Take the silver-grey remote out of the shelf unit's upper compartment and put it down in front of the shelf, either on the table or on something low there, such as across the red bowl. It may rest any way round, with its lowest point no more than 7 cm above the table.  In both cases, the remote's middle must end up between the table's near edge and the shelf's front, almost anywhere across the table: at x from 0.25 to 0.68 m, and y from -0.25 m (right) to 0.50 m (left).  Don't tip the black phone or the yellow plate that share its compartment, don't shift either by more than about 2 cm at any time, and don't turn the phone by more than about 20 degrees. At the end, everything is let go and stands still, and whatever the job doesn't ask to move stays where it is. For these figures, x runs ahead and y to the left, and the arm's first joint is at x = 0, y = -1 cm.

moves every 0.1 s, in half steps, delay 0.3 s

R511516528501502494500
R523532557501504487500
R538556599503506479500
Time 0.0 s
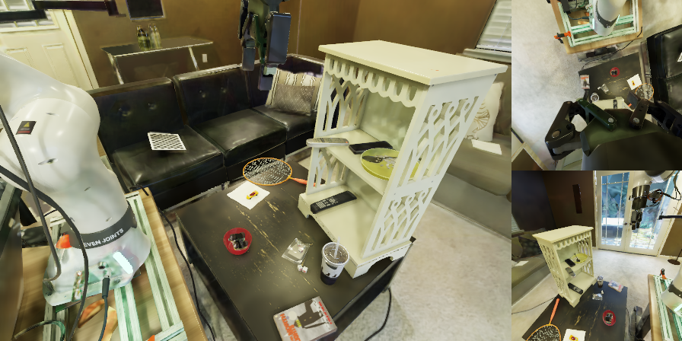C536 R496532359489599505469492595085e388470330

R546572630503508472500
R548584648504510469500
R552588653505510468500
R553588654507512467500
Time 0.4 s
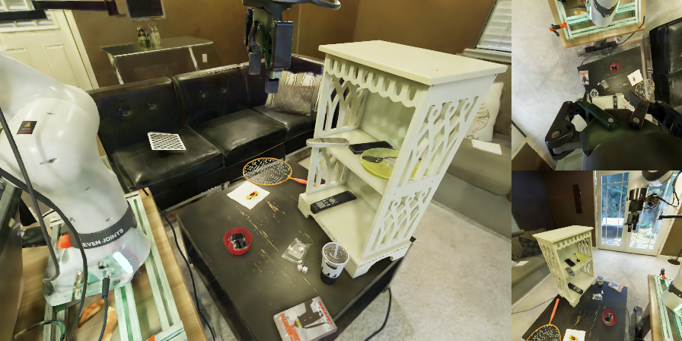C536 R500536367496600505470494595085e388470331

R554588653507512467500
R556588652507512467500
R557588654505512468500
R561588652505510468500
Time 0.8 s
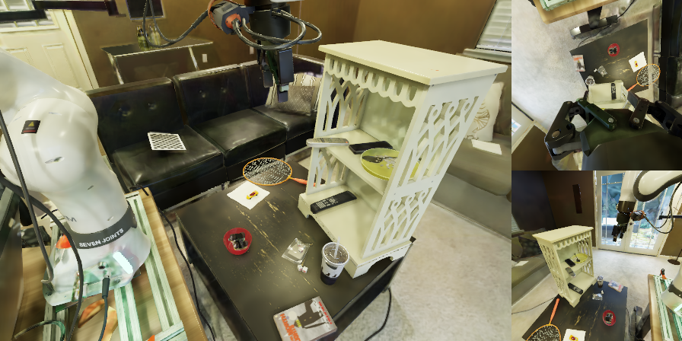C536 R509549390514599507473497596085e392468334

R564588649504510466500
R570590648504510466500
R573594648504510469500
R578594645507508474500
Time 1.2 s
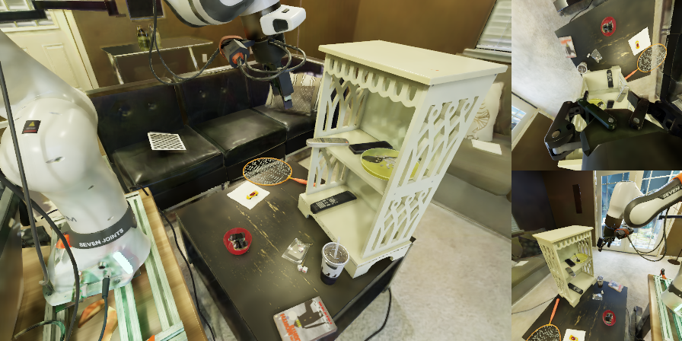C536 R516562413532594509478498597085e402466343

R566568612509506485500
R574570614510506486500
R584578615508506487500
R593594628507506486500
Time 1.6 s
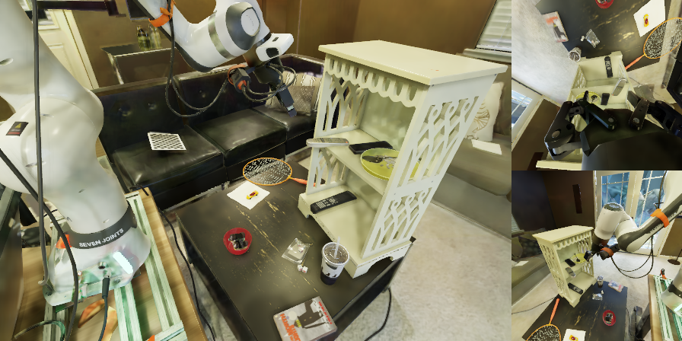C536 R523576432548588506482503598085e420465355

R592606619505506490500
R591608610505506492500
R580590586502504496500
R570570567
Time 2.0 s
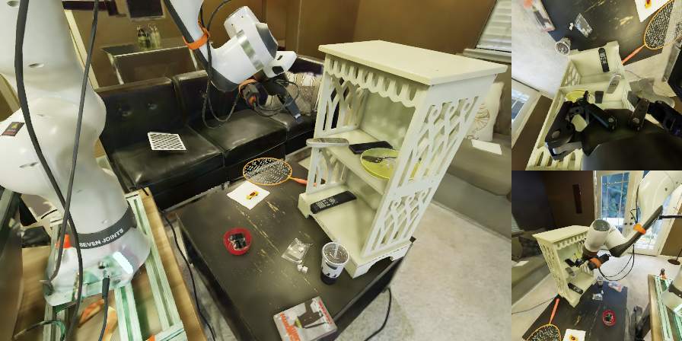C536 R532587446554584508483501599085e441471362

R553538544
R537514528501502494500
R525498517500502493500
R518490510498502494500
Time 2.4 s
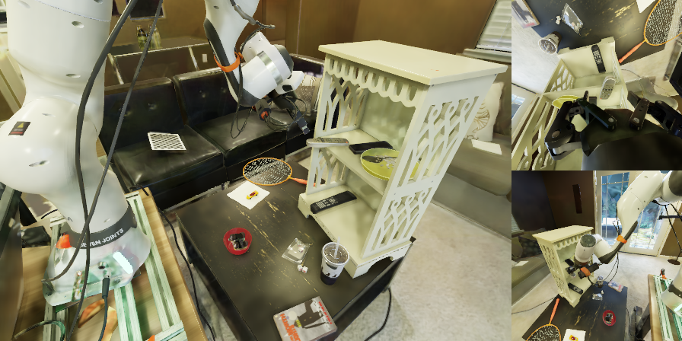C536 R541602458554584509485500599085e458482369

R513490506498502494500
R512492504498502494500
R509494503
R506498501
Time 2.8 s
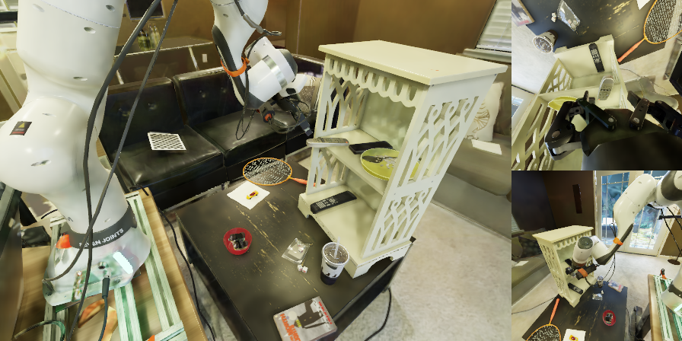C536 R543603460555583509485499599085e462484370

hold
hold
hold
hold
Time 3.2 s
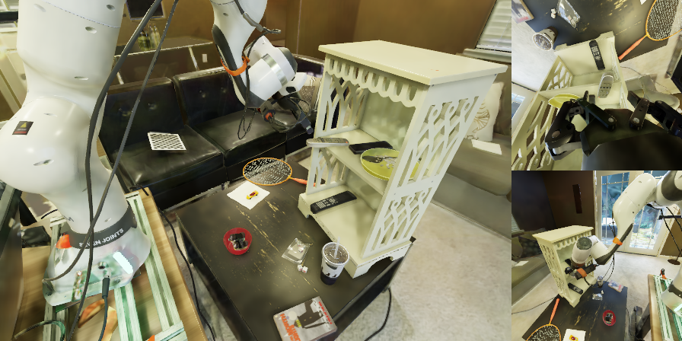C536 R544602460557582508486500599085e461485371

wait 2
R508514505500498500492
R515528509500498500492
R526548514500498500485
R533562521501498502491
R539568523501498502491
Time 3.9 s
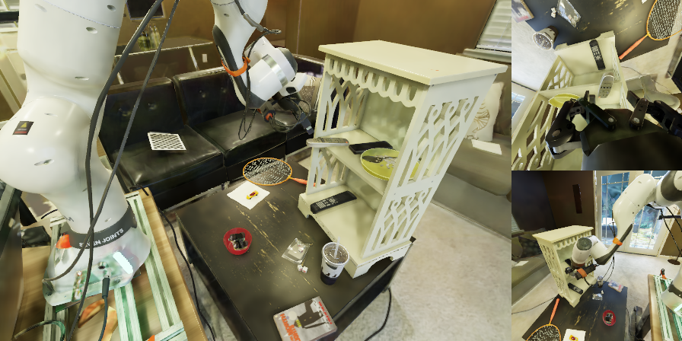C536 R545603460557582508486500599080e462485371

R541570523
R539560520
R536550519
R528534517
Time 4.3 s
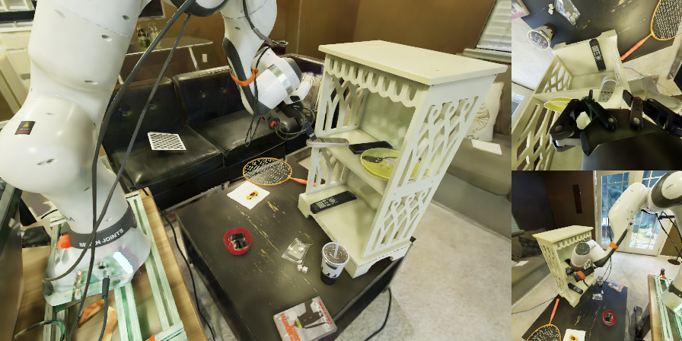C536 R549611461557582508485501599067e467491374

R520522516
R512510514
R506502513
R502498511
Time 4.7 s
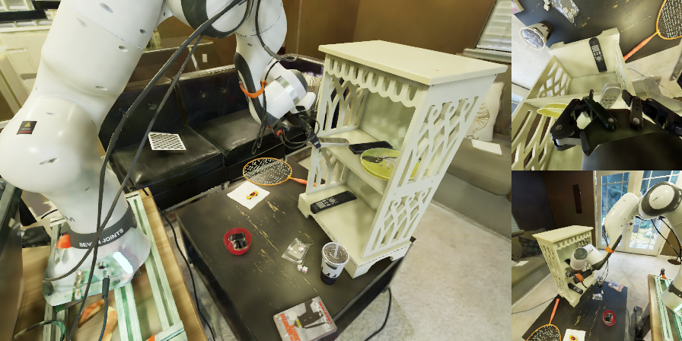C536 R554619462557582507485502599066e472497377

R500496507
R499498506
R499498506
R499498506
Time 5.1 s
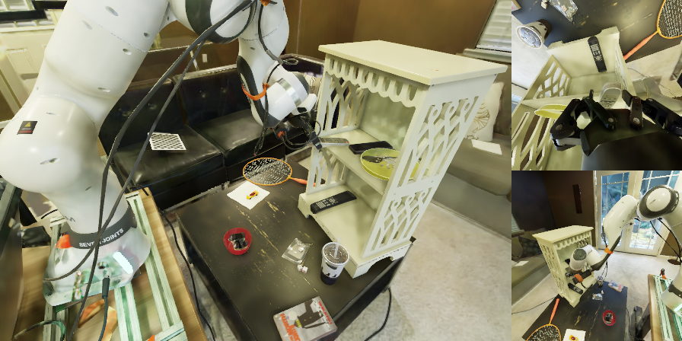C536 R555620463557582507485502599066e473499377

R499498506
hold
hold
hold
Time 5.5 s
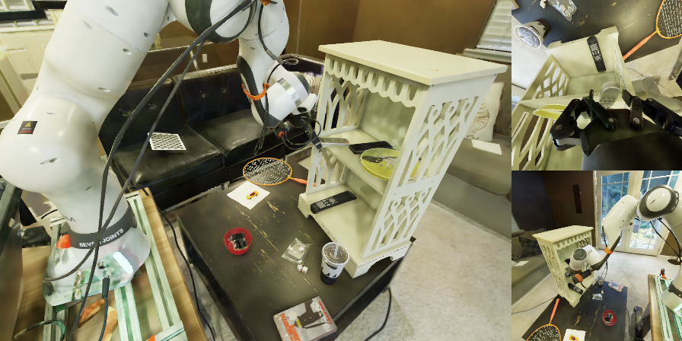C536 R555620464557582508485501599066e473499377

hold
hold
R499500498500498500460
R499500498500500500460
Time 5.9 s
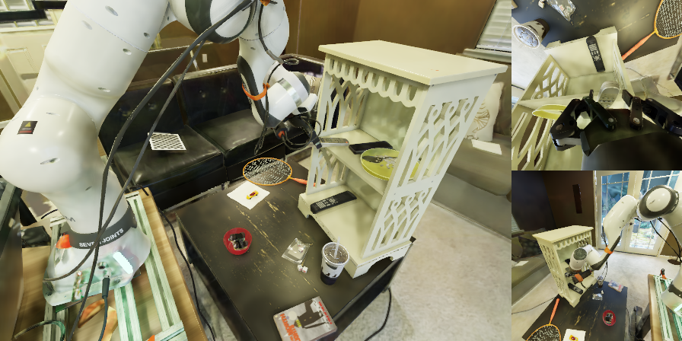C536 R555620464557582509484500599066e473499377

R501500497500500500460
R499500498500500500460
R499500498500500500460
R499500498500500500460
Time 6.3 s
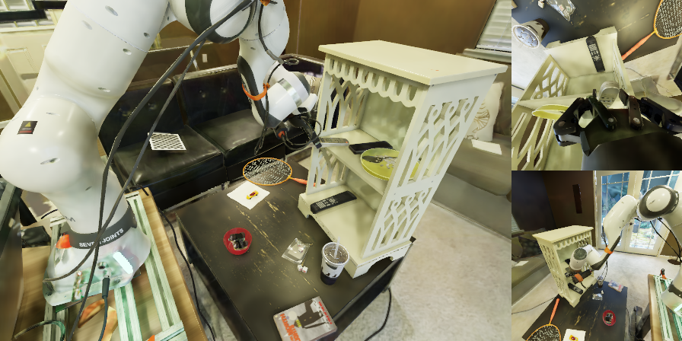C536 R555620464557582509484500599048e473499377

R499500498500500500460
hold
hold
hold
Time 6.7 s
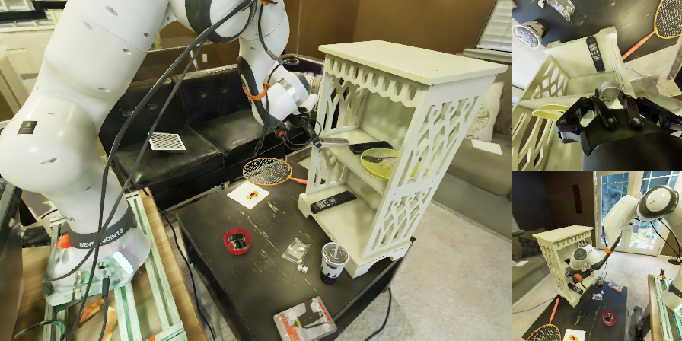C536 R555620464557582509484500599043e473499377

hold
R496492498
R495484496
R488474493
R480464491
R481464489
R482470488
R483476489
R486482490
R487486492
R488486493
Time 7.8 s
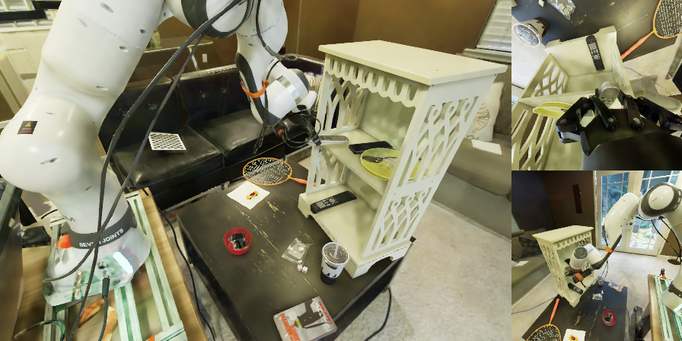C536 R554617464557581510483500599043e472497377

R490488492
R491490494
R495494496
R498498497
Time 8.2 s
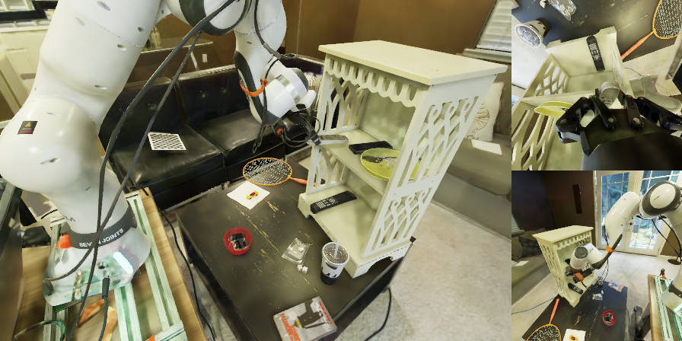C536 R554616463557581510484500599043e471496376

hold
R503504498
R504502499
R503502501
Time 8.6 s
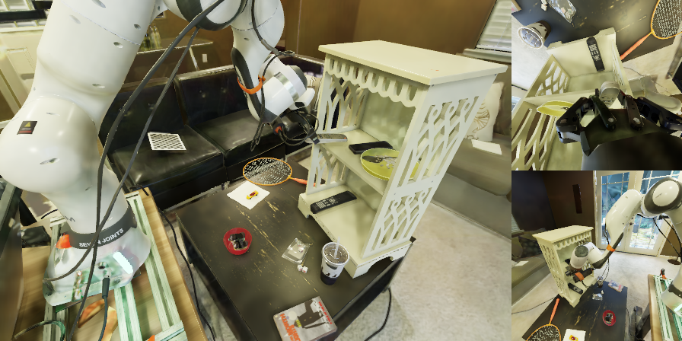C536 R552615463557582510484499599043e470494376

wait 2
R503502501
R503502501
R483500492
R461498485498504501490
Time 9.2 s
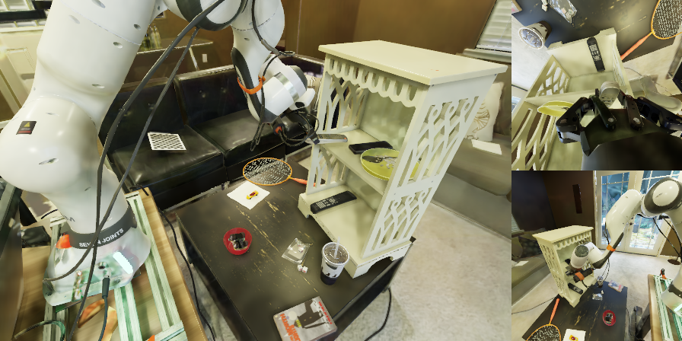C536 R552615463557582509484499599043e470494375

R430492469500508500490
R407484456500512500490
R377484444501516497490
R360488436499520496490
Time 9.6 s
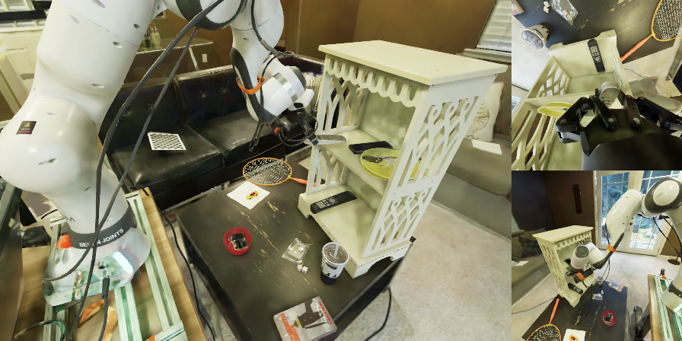C536 R550616462556582509484500599043e469493375

R362530446500520493490
R375570462500520493490
R405612483502518492490
R431642504504518495490
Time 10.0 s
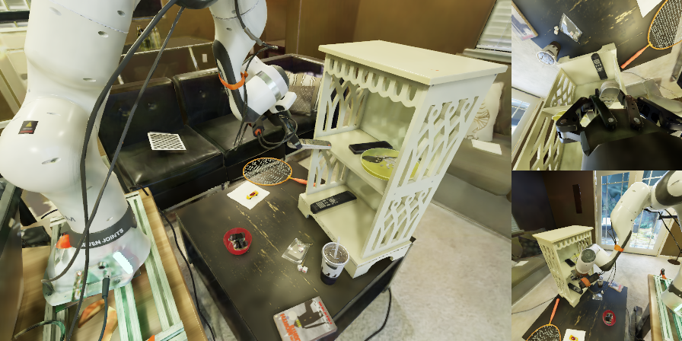C536 R533617456554584505491500600043e463488375

R454662521505516497490
R464676533503514498490
R472682542505514497490
R474686548505514497490
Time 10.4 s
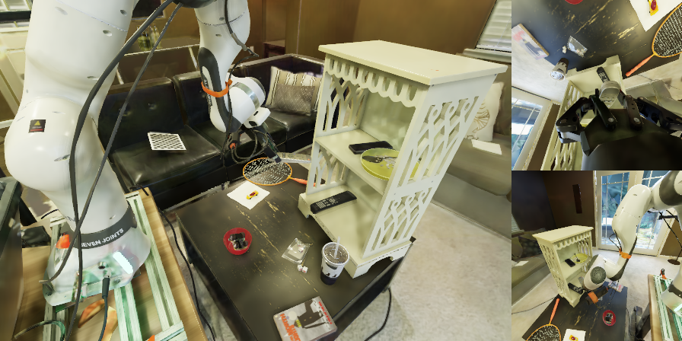C536 R516632452556583498500502600043e461490381

R473688551507514496490
R473688551507512496490
R477690549506512494490
R479692545506510494490
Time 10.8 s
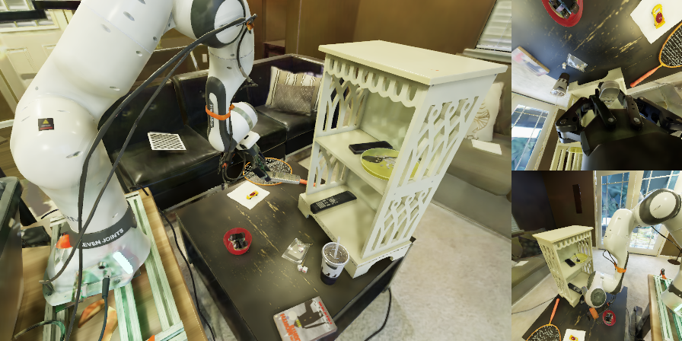C536 R508656455555583493508503600043e467506392

R486692540506508494490
R492694536506506494490
R504682531506504494490
R510670527507502493490
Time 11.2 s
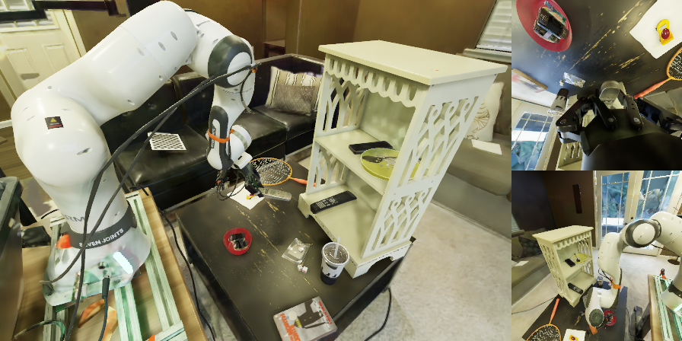C536 R502681458554583490514503599043e470527402

R515644523507500493490
R516624521507498493490
R514594522507496493490
R513572523507496493490
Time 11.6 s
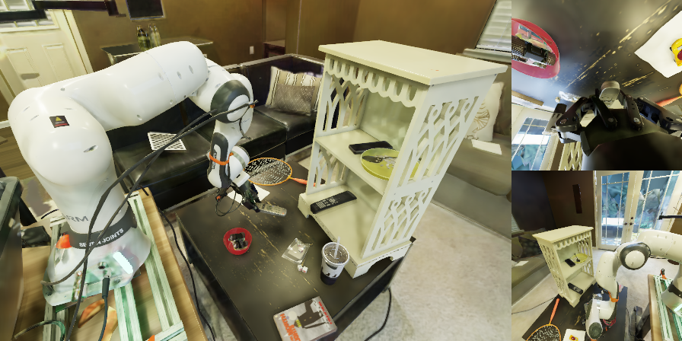C536 R499704460554583488517504598043e468549407

R511548521506494494490
R509532521507494496490
R509522518505492497490
R507516514505492497490
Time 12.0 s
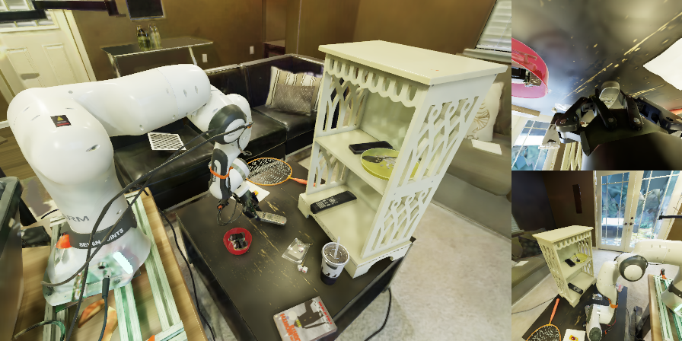C536 R500716460555583487519503598043e466562407

R504516514503492498490
R502516511503492498490
R501516509503494498490
R499512506
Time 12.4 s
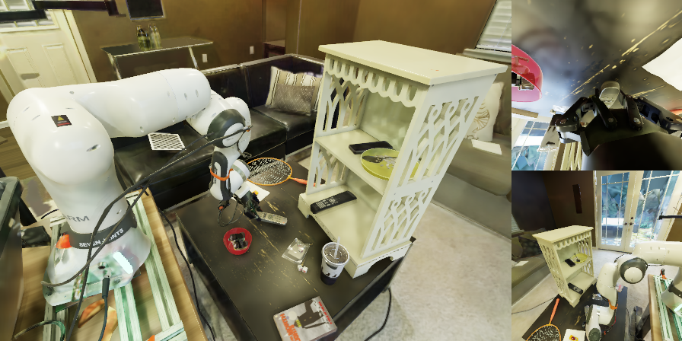C536 R501717461555582488519502598043e465564407

R501508504
hold
hold
hold
